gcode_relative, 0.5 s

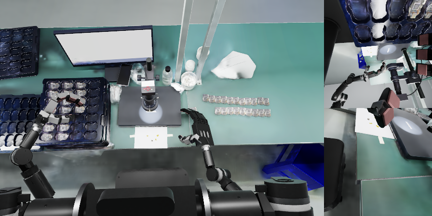R 410 -202 65, 48 88 5, 62 -29 -73, 117, tips -37 85 166, 68 209 226, 67 236 200, 63 257 170. L 459 359 331, 25 -88 40, -61 18 77, 86, tips -26 -96 161, 0 -184 190, -5 -210 167, -5 -228 136. Camera 60 -48 1466, 34 -2 -94, -4 -100 1

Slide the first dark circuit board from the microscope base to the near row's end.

T1 G91 G1 X-0.8 Y2.9 Z-6.8 A-5.0 B0.3 C2.4 S117.0
T2 G91 G1 X0.0 Y0.0 Z0.0 A0.0 B0.0 C0.0 S85.9
